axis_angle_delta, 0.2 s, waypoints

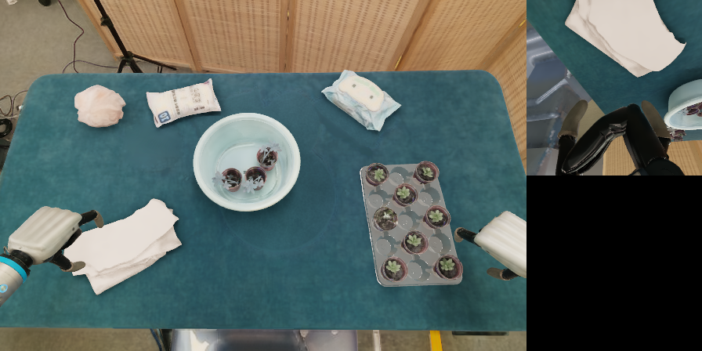R 293 -427 176, -15 21 -97, 81 59 0, 66, tips -22 86 128, -36 141 144, -29 81 87, -42 78 75, -55 82 61. L 359 327 177, -18 -49 -85, 94 -33 0, 71, tips 33 79 128, 49 139 137, 46 76 89, 53 76 66, 69 76 56. Camera 209 -26 859, 37 0 -93, -6 -100 -2

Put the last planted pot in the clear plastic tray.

right position: -0.1 -0.6 0.0; rotation: -0.61 0.69 0.39 0.2; gripper: 7.3; thumb: 0.0 0.0 0.0; index: 0.0 -0.1 0.0
left position: 0.0 0.0 0.0; rotation: -0.44 -0.68 -0.59 0.1; gripper: 7.4; thumb: 0.0 0.1 0.0; index: 0.0 0.0 0.0
